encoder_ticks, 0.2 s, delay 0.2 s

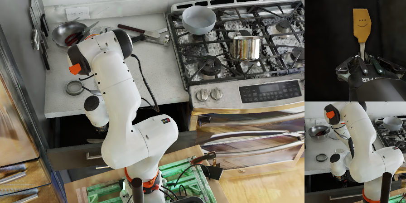R joints 11 51 -8 -127 -105 176 42, 374 42 -163, 6 -19 -98, -93 36 -12, 24. Camera -626 161 1381, 59 -19 -78, -30 -95 0
2177,2630,1954,600,853,4048,2528,24

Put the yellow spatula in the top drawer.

2177,2629,1954,599,850,4047,2530,37
